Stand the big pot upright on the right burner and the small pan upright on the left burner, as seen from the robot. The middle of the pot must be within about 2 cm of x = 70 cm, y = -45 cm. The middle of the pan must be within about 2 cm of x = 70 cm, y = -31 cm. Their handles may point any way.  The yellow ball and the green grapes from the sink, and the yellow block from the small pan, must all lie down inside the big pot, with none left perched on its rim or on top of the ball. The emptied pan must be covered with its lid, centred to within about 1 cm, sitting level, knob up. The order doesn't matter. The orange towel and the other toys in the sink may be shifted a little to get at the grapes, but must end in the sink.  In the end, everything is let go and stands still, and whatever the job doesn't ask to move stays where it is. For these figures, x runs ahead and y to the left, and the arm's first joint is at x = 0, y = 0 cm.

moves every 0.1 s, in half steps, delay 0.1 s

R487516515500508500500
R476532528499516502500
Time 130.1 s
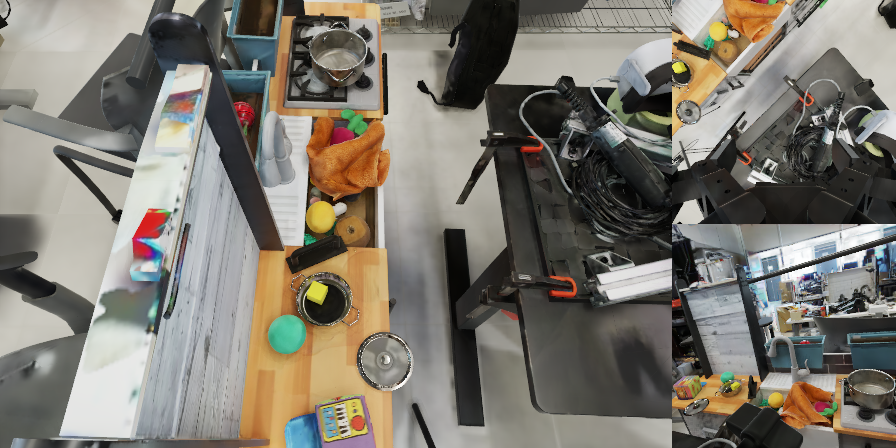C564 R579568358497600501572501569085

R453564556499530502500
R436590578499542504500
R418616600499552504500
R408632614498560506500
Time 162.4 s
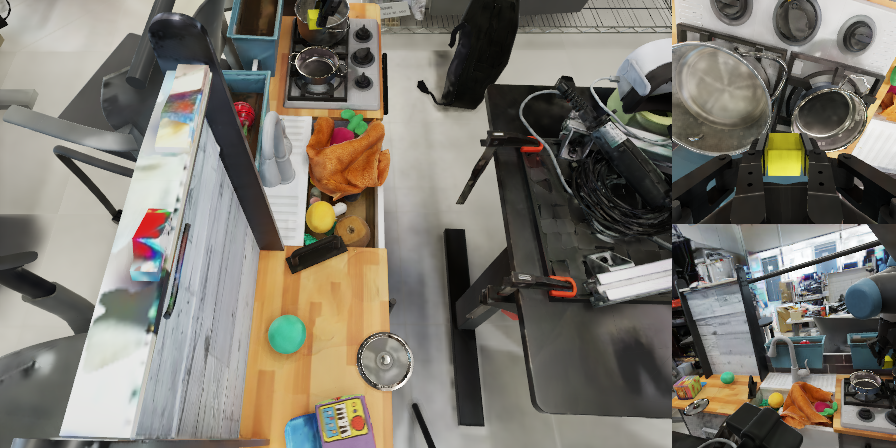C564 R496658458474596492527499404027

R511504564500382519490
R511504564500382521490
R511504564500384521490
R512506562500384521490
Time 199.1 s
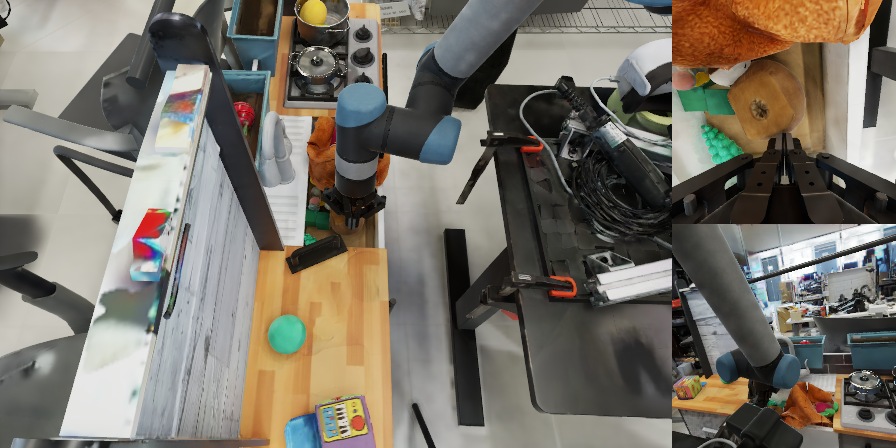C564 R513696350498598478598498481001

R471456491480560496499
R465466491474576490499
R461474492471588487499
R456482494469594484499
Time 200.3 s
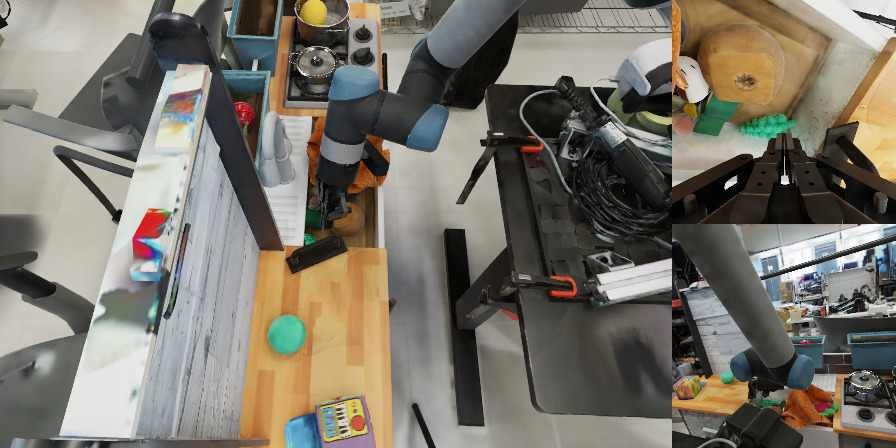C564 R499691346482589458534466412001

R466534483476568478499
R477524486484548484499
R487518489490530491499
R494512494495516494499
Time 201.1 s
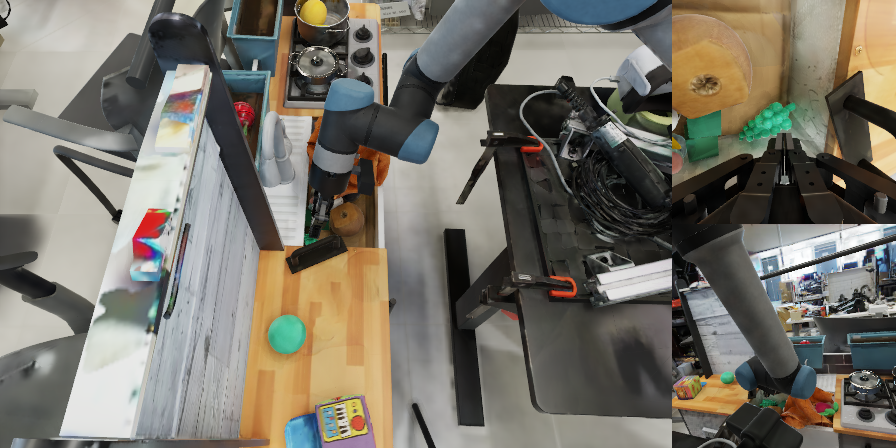C564 R493696344477586455498453412001

hold
hold
hold
hold
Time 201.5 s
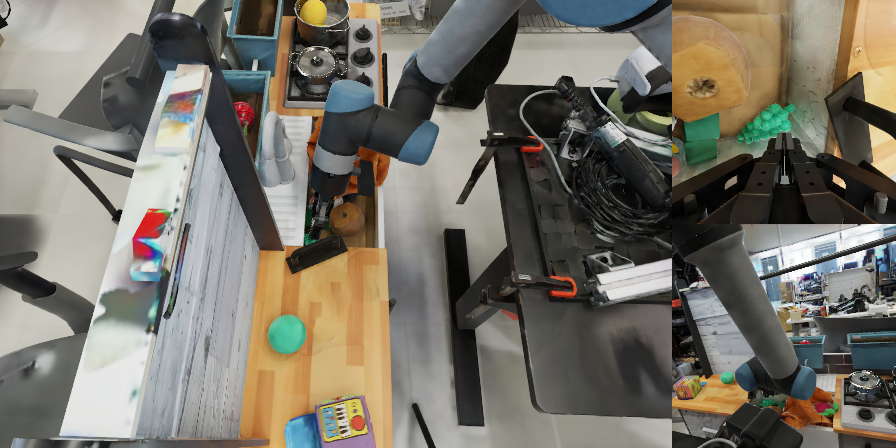C564 R493696344477586455498453412001

hold
R507498504508480502499
R512498508515460505499
R517498512523440505499
R519494514529424507499
R521492515531416508499
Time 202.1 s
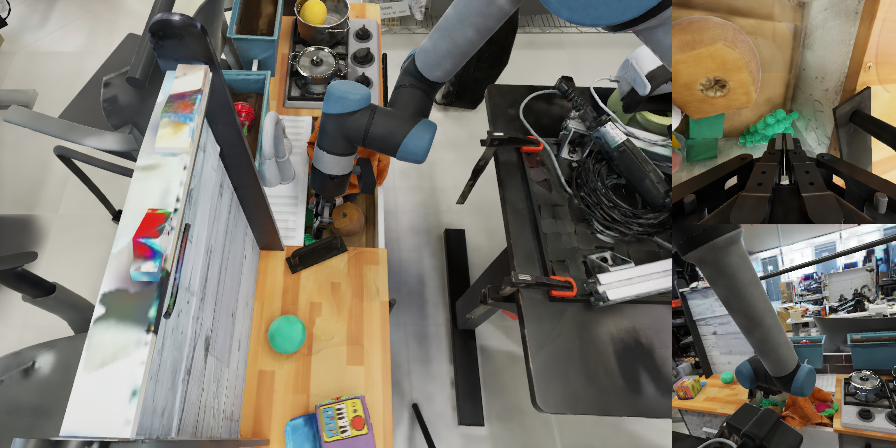C564 R495697344482588456510458410001

R520490517533412508499
R522492517533410508499
R522492517535408509499
R518504516529420507499
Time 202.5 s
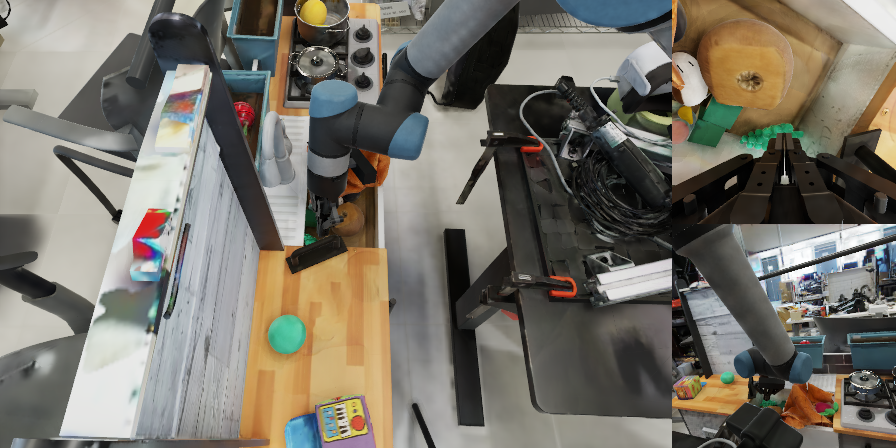C564 R498697346493593464543470415001

R514514515525430508499
R507524511517452505499
R503534509511470504499
R507530511506484502499
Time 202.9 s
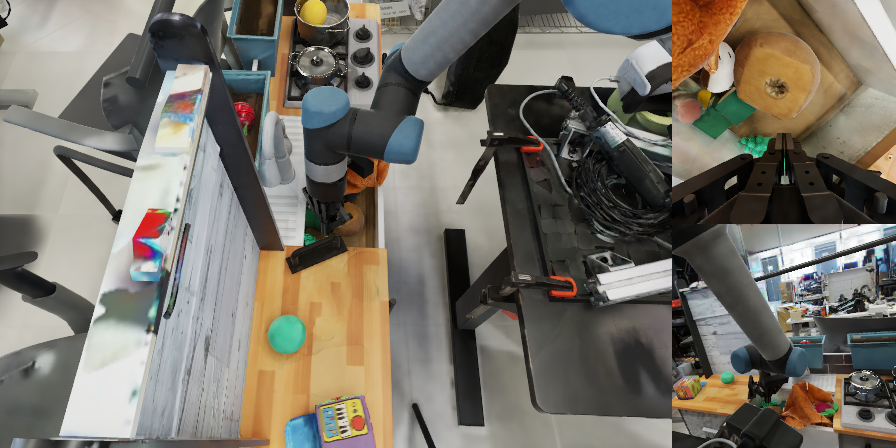C564 R500699347500596473568480429001

R512524514504492501499
R517516518
R521508521
R524504522
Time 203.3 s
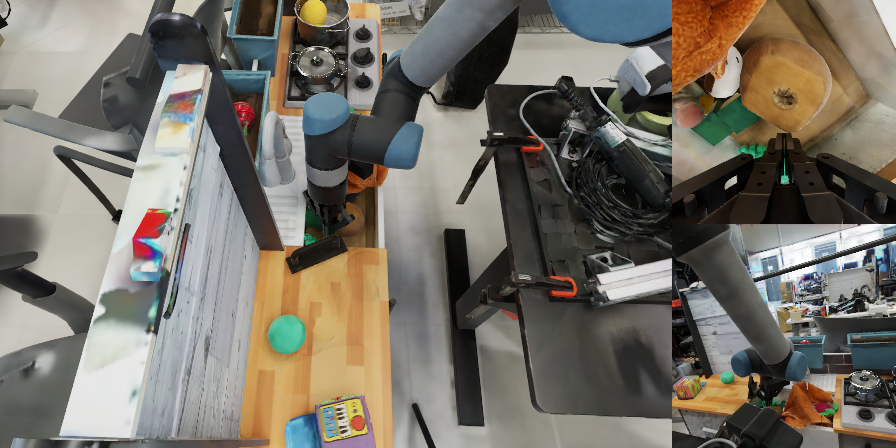C564 R501702348500597475572482432001

R526502523
R526500525
R524498524
R517488520499506497499
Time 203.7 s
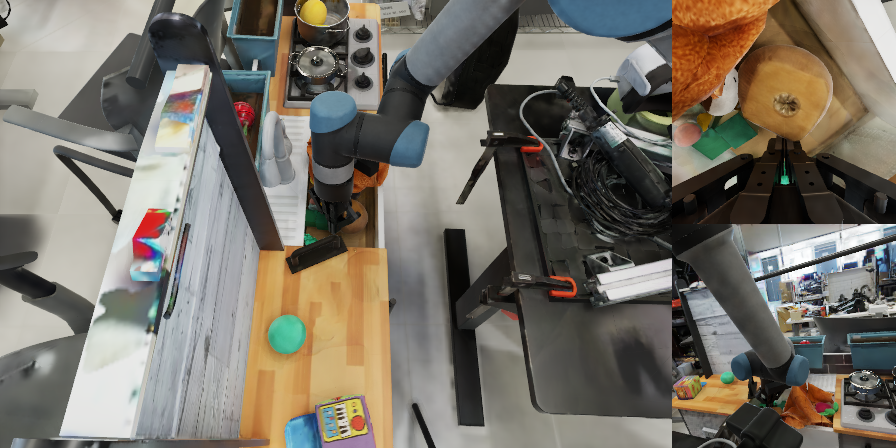C564 R504703351501597475572482433001

R510480514497512497499
R496468501492526493499
R485458489486538491499
R473462479480556492499
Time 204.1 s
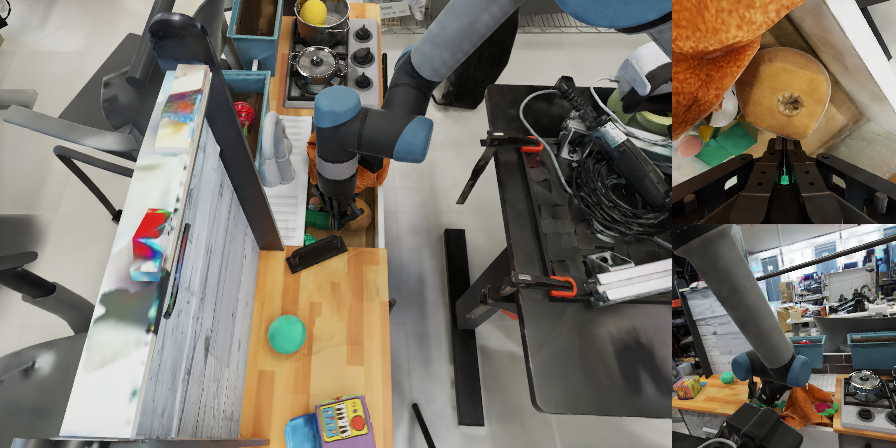C564 R505702352501596474568480430001

R462470473475570492499
R454478473471582493499
R450486472468588494499
R450492474468590494499
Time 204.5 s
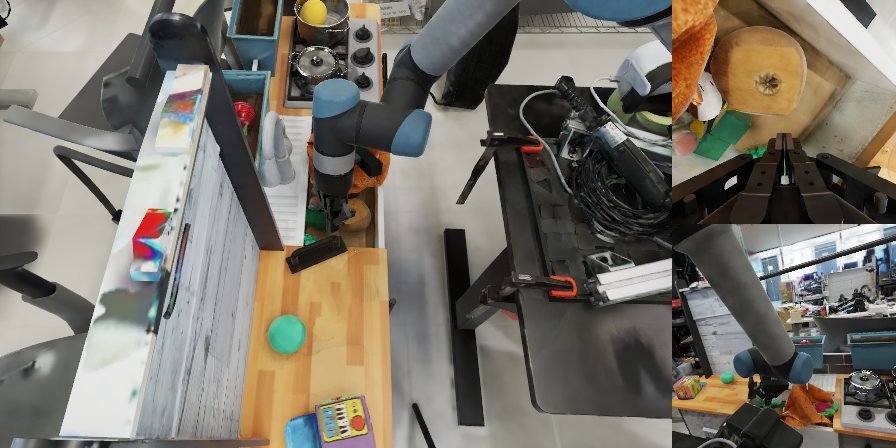C564 R502698348496594465547471417001

R450496474468592494499
R459498477472580495499
R466500481474570496499
R479500487482548497499
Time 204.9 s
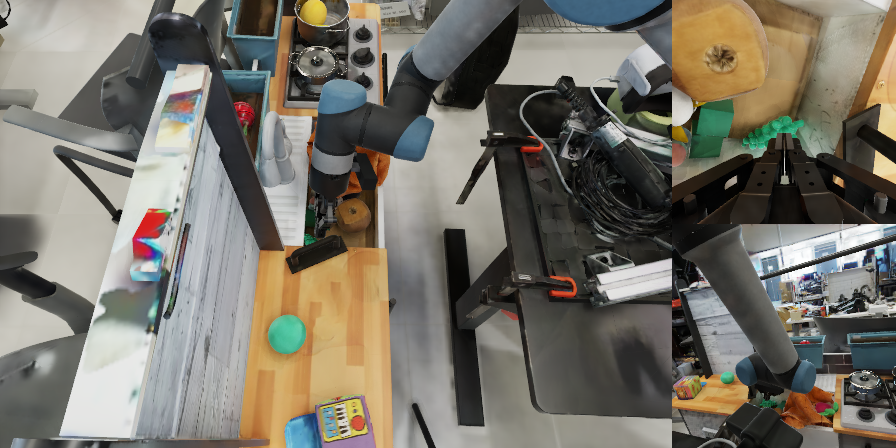C564 R495698345483589457514459410001

R487500494488530498499
R494500498494516498499
R500502500496508499499
hold
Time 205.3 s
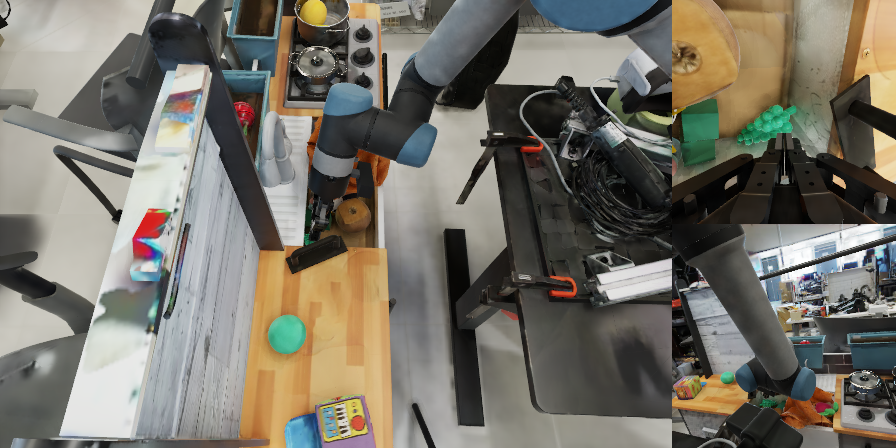C564 R493697343477586455500454411001

hold
R503502503
hold
hold
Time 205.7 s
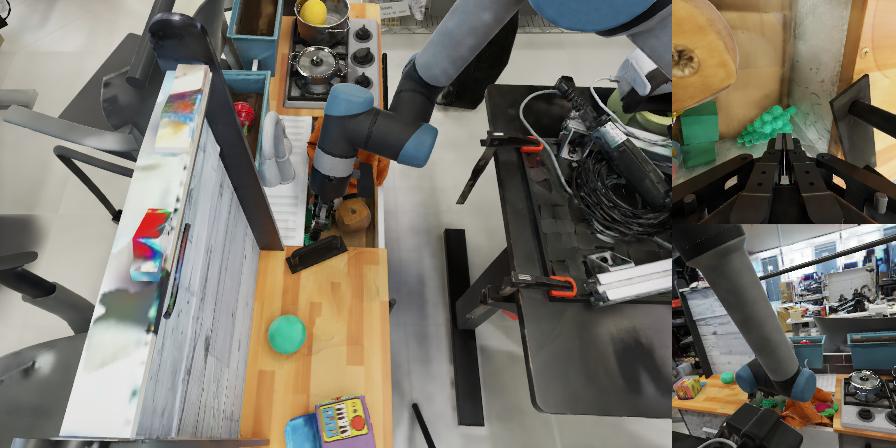C564 R493698343477586455499453412001

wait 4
R495512496
R492524493
R490532493
R488536492
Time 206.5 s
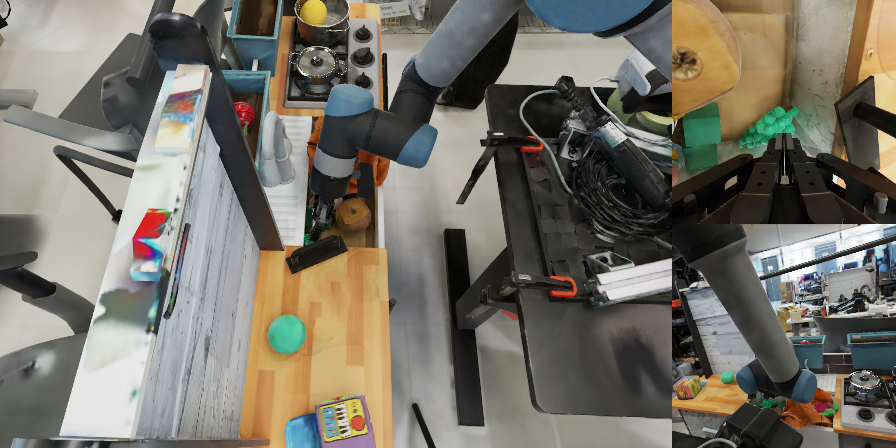C564 R493699343477586454498453412001

R490532493
R494526494
R495522496
R495518496
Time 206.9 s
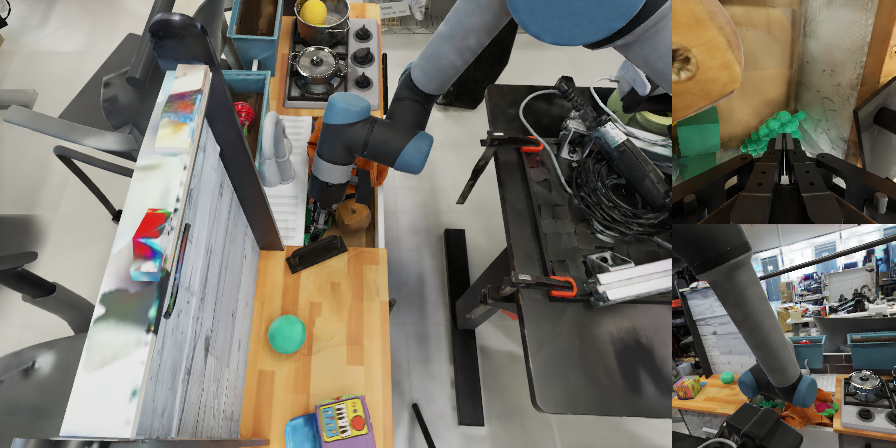C564 R493703343477586454498453412001

R497512497
R499512497
R511512499501496498499
R520514502501490496499
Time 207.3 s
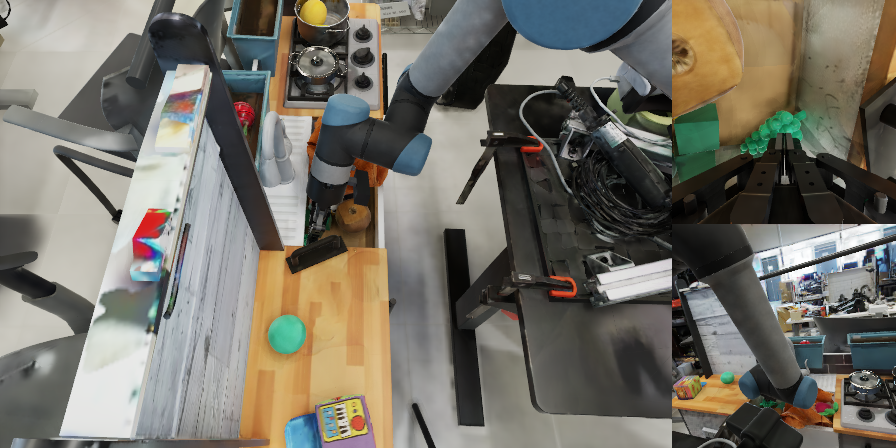C564 R491703343476586454499453412001

R530514505501484496499
R538514506500480494499
R542514507500478494499
R544512507500476494499
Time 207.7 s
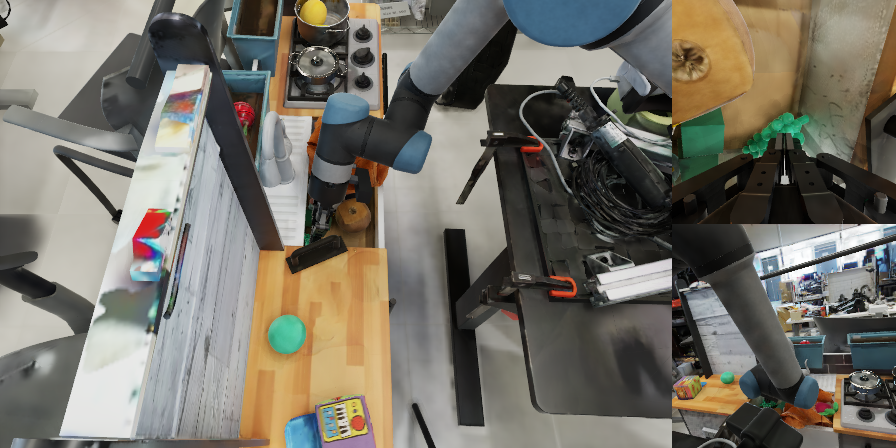C564 R494704343479586453504453412001

R544508507500476494499
R544506507497476495499
R539498510499476496499
R537496509499476497499
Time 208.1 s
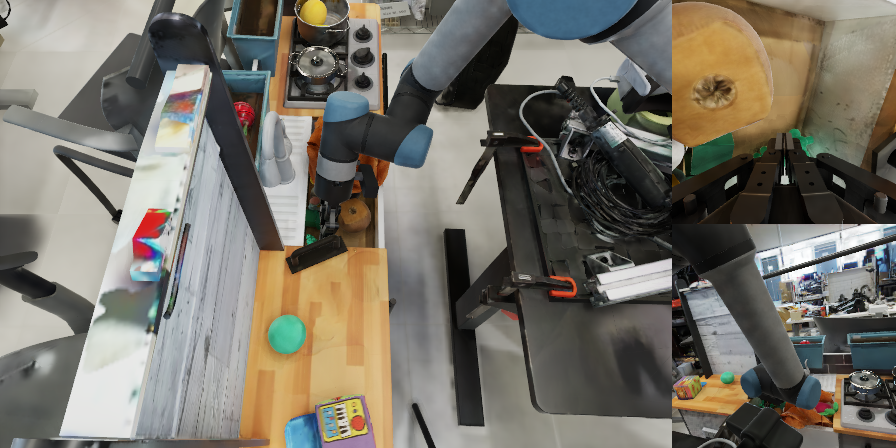C564 R499706344486586451511452413001

R533488508499482497499
R527480508501486498499
R516466509507480498499
R505456510511474497499
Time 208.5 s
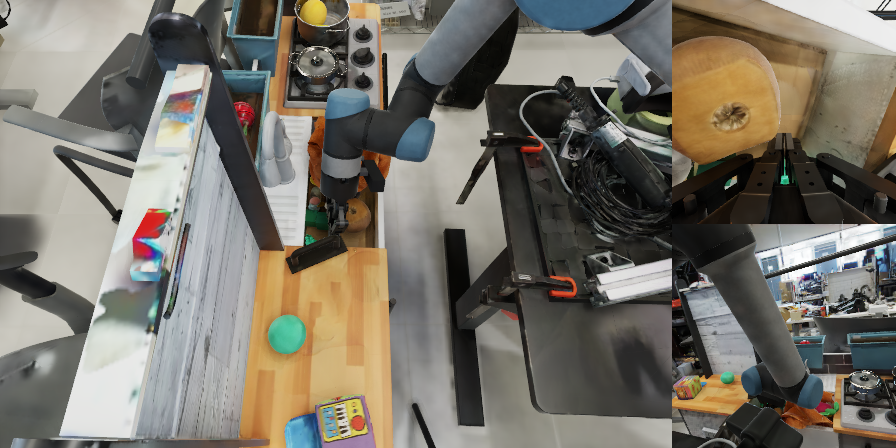C564 R503705345491586450518451414001

R496452511520458510499
R490454512526444523499
R486460510530436539499
R487468508531430549499
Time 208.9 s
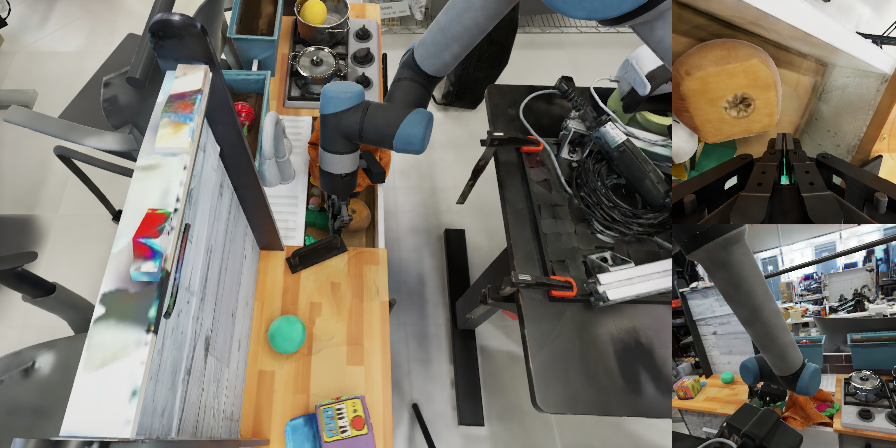C564 R504701346496589455532458415001

R487474507531426556514
R488478505530424558500
R489482501530422558510
R490484499530422558510
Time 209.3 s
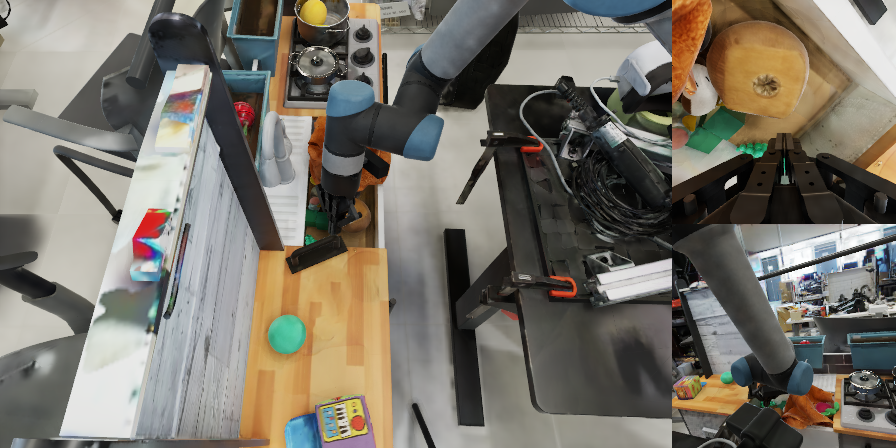C564 R503699347489592464563478426006

R490486497529420555513
R489486494529418553509
R490488493531418549526
R493490489531418548527
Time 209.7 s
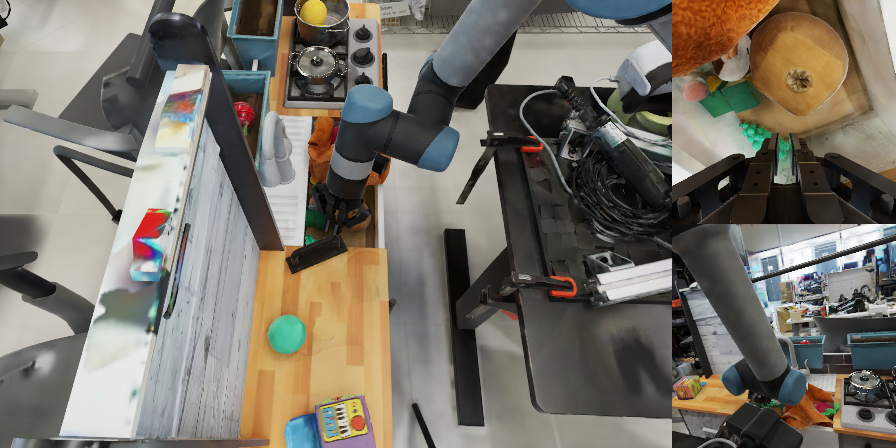C564 R503698347479593469586503450016

R495494490529430541525
R497496491525440535521
R496496492518458524511
R498498493510474514507
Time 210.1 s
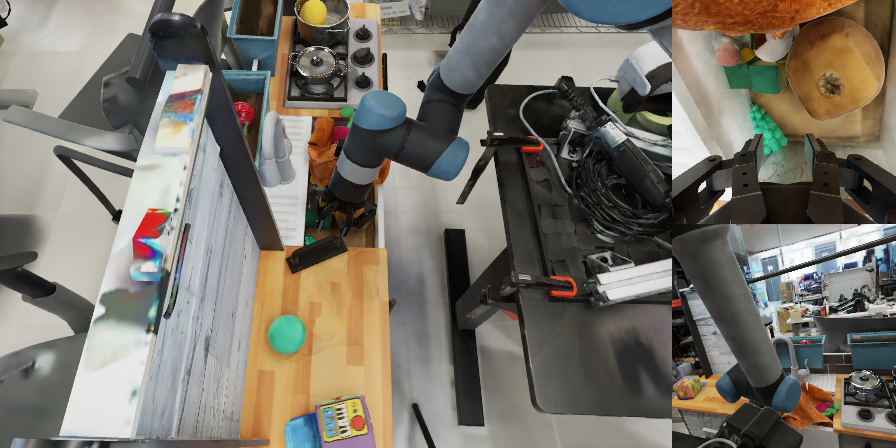C564 R502697347471592473595523479041

R499498496506486508500
R499500496503492503500
hold
hold
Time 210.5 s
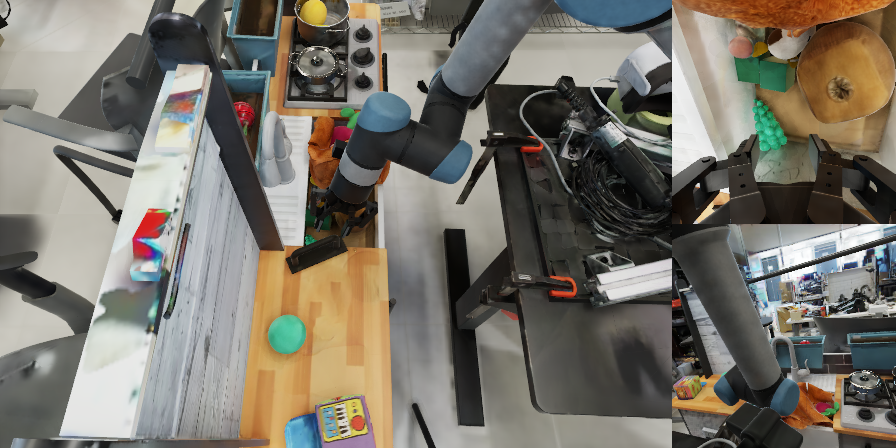C564 R502697346469591473595528488045

hold
hold
hold
hold
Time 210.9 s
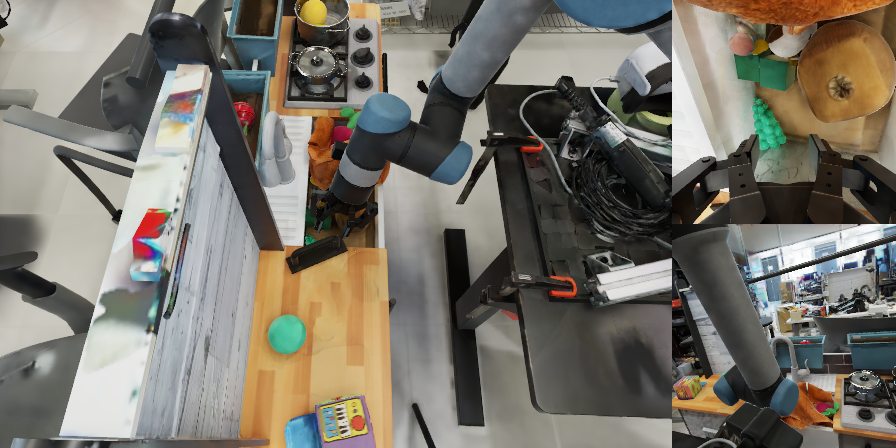C564 R502697346470591473595528489045

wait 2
R489500496500502508480
R478502491500504515480
R469504486499504523460
R462506482500504527460
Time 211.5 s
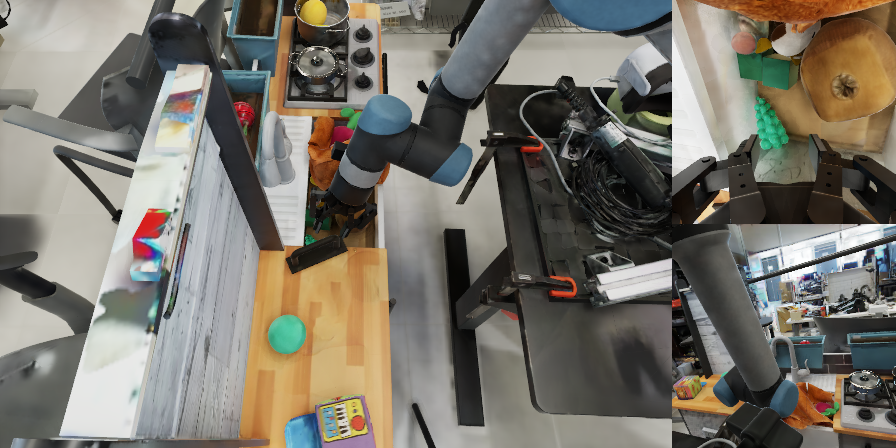C564 R501697345467591474594531488040

R460512479499504523466
R460520479500502519475
R466526481500502513486
R470530482500500508495
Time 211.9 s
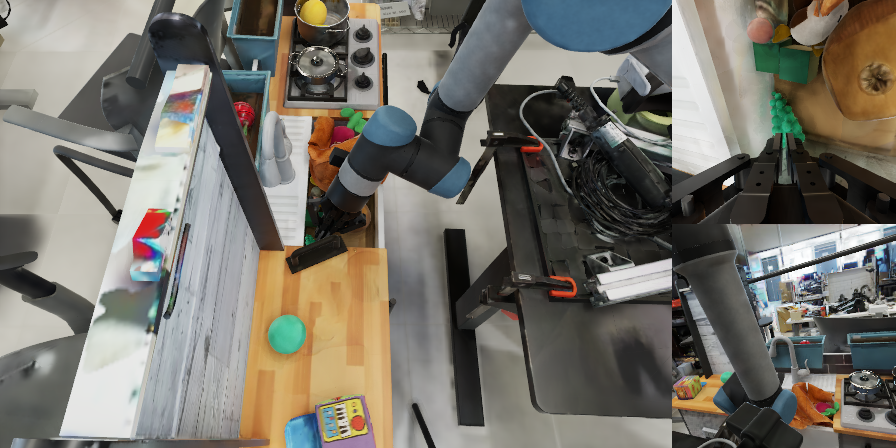C564 R496698343458587474591540487003

R477528486
R484526491
R488522492
R491520495
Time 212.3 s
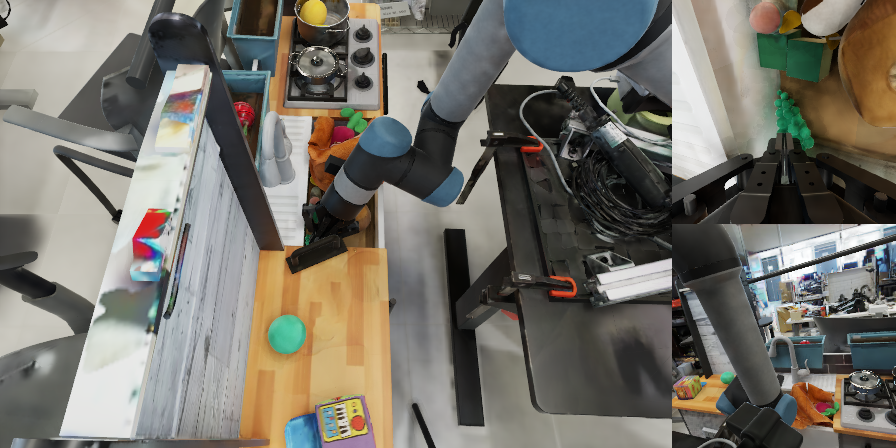C564 R493702342456586474590542487001

R495514496
R497510497
R508508500502496488499
R520508504502492473499
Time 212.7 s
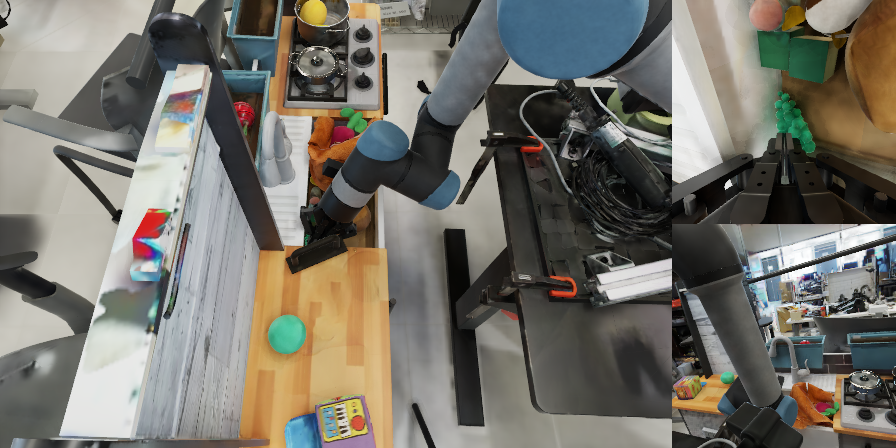C564 R492703341455586474589543487001

R531510508503488463499
R500500500500500500499
hold
R498498499500502506499
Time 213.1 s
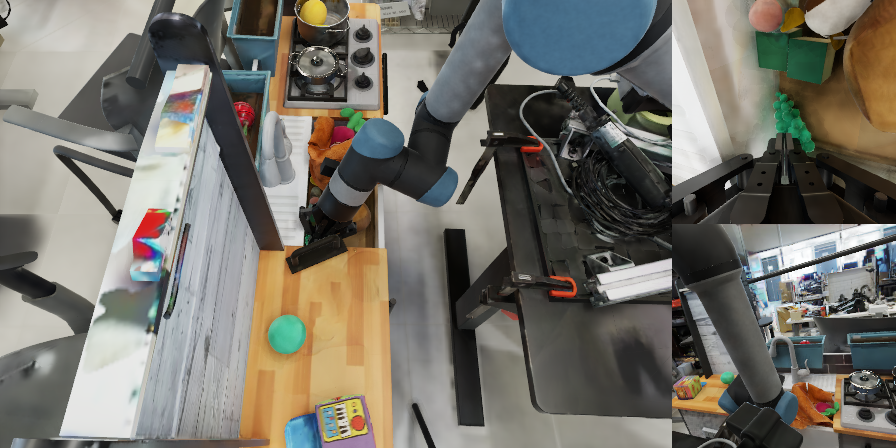C564 R493703341459587474591539488001

R494496498500502508499
R494498498500502508499
hold
hold
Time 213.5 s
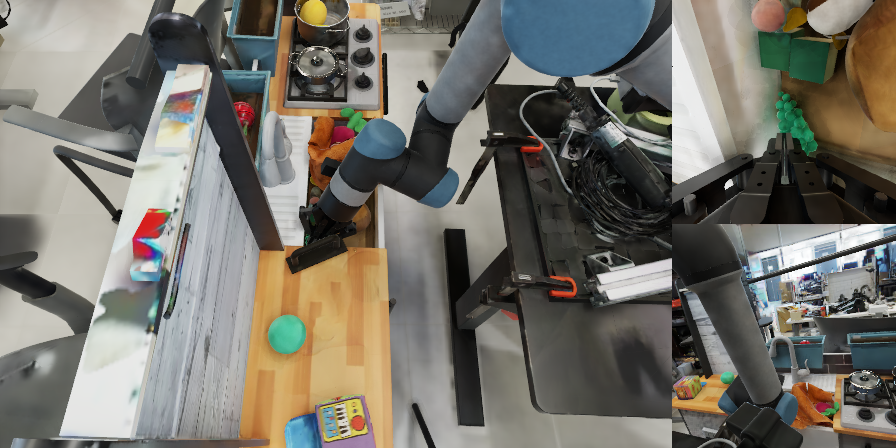C564 R492703341457587474590541488001

hold
hold
hold
hold
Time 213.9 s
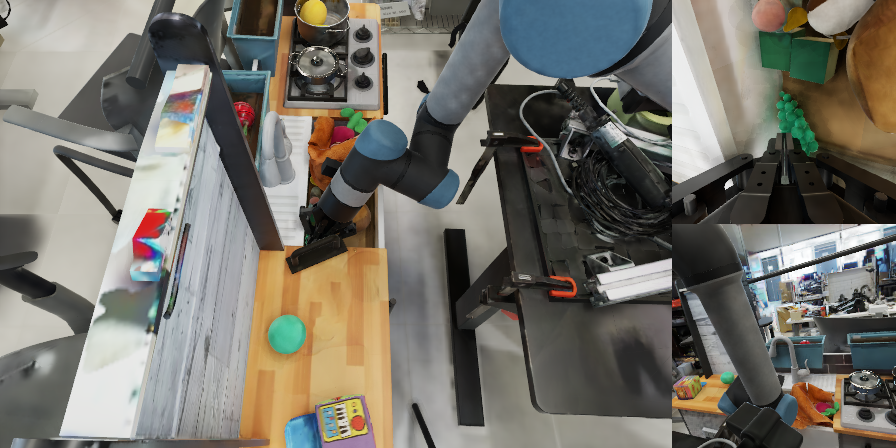C564 R492703341456586474590542488001

R504504499
R506506500498502499499
R510510501499502497499
R514512502498504493499
R520514504498502485499
R527516506500500475499
R536516507501498463499
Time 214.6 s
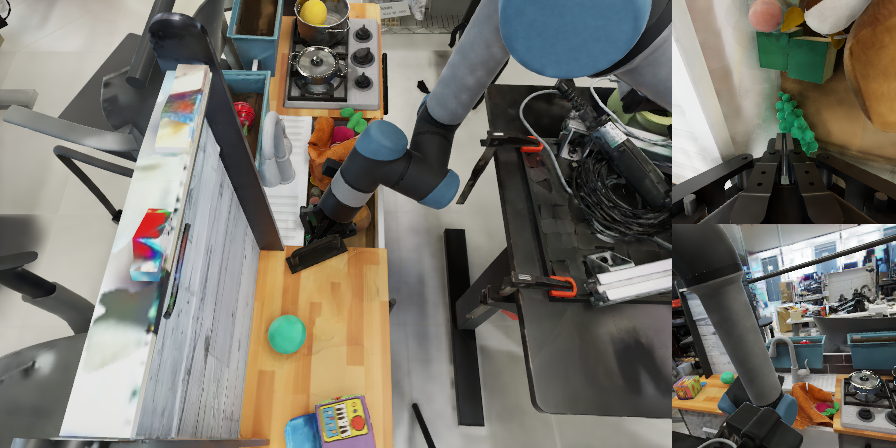C564 R492703341457587474590541487001

R543516509502496453499
R548516509503494451499
R553516506502494453499
R553514506502494461499
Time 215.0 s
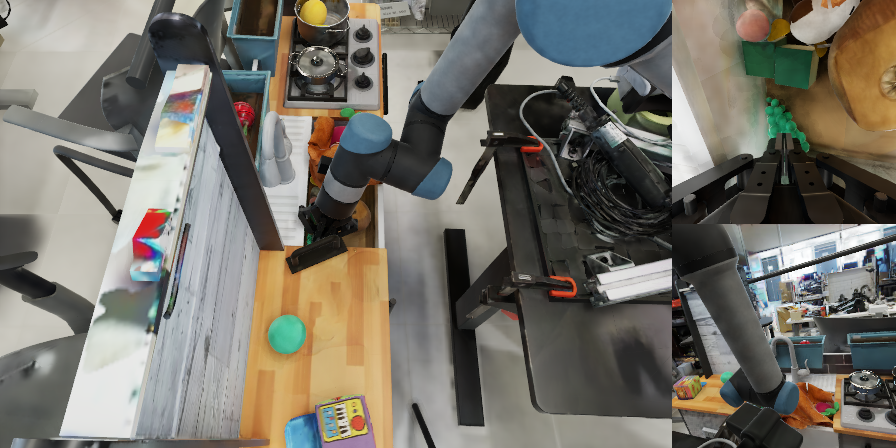C564 R495704343471592474596527488001

R555514505502496467499
R551508504504498474499
R549504503502498480499
R541488504503496490499
